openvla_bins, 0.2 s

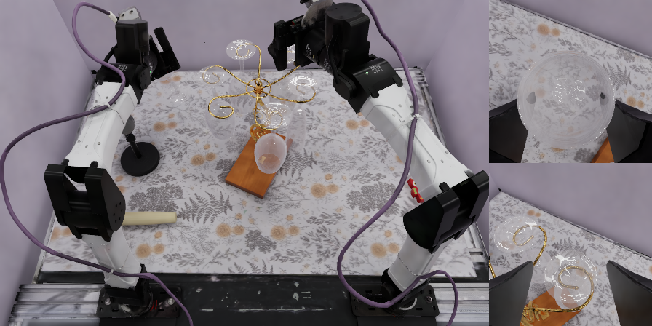R 96 -266 791, -47 -61 63, 87 -42 24, 83. L -220 -247 924, -6 -48 88, 93 -35 -12, 75. Camera 934, -3 -52 -86

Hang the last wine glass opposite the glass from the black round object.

132 129 113 123 116 145 255 126 127 99 135 141 114 174
